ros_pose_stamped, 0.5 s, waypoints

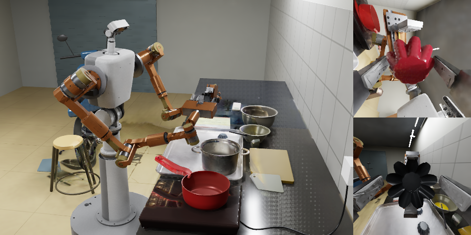R 480 31 303, 1 98 18, 100 -1 1, 78. L 480 42 301, 0 -96 28, 2 28 96, 63. Camera 940 -1679 848, -32 88 -34, 94 34 0
right_pose: {position: {x: 0.4798, y: 0.0309, z: 0.3026}, orientation: {x: -0.453, y: -0.454, z: -0.546, w: 0.539}}
right_gripper: {position: 0.0781}
left_pose: {position: {x: 0.4802, y: 0.0421, z: 0.3012}, orientation: {x: 0.600, y: 0.008, z: -0.009, w: 0.800}}
left_gripper: {position: 0.0633}

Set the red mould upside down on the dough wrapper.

right_pose: {position: {x: 0.4817, y: -0.0365, z: 0.3260}, orientation: {x: -0.453, y: -0.453, z: -0.545, w: 0.540}}
right_gripper: {position: 0.0837}
left_pose: {position: {x: 0.4800, y: 0.0420, z: 0.3011}, orientation: {x: 0.600, y: 0.008, z: -0.009, w: 0.800}}
left_gripper: {position: 0.0599}
